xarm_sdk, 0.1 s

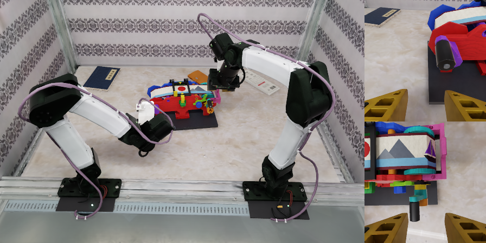R 312 -126 187, 46 15 -88, 10 -99 -12, 34. L 233 133 93, 92 12 -36, 12 -99 -2, 33. Camera -534 -14 820, 73 2 -69, 2 -100 0
right.set_servo_cartesian([312.1, -126.1, 186.9, -172.3, -27.8, 2.1])
right.set_gripper_position(314)
left.set_servo_cartesian([233.3, 133.3, 92.5, -177.3, -68.7, 4.3])
left.set_gripper_position(302)

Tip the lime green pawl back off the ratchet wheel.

right.set_servo_cartesian([319.8, -110.4, 170.8, -170.0, -22.4, 4.5])
left.set_servo_cartesian([233.2, 133.4, 92.6, -177.5, -68.6, 4.4])
left.set_gripper_position(307)
